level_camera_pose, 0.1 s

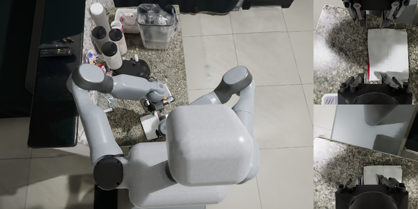R 27 1290 250, -5 99 13, -94 0 -34, 34. L -8 1290 360, 5 99 -13, -94 0 -33, 35. Camera 1352, -1 95 31, 100 1 0
R507822312495599513406500466034 L498822340505599487406500467035

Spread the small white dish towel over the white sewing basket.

R507826314495599513406500466034 L498826341505599487406500466034
